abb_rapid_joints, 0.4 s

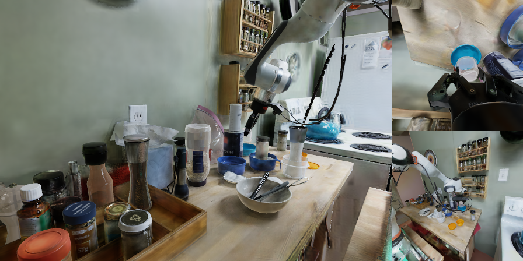R joints 10 22 -28 -120 48 150 -73, 621 -171 106, 35 11 -93, -33 94 -1, 54. Camera 94 733 317, 68 -71 -19, -72 -69 1
MoveAbsJ [10.3,22.3,-27.5,-119.7,47.8,150.4,-73.4], vmax, fine, tool0;
g_MoveTo 54.4;

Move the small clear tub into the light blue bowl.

MoveAbsJ [10.3,22.1,-27.5,-120.1,47.7,150.3,-73.4], vmax, fine, tool0;
g_MoveTo 14.6;
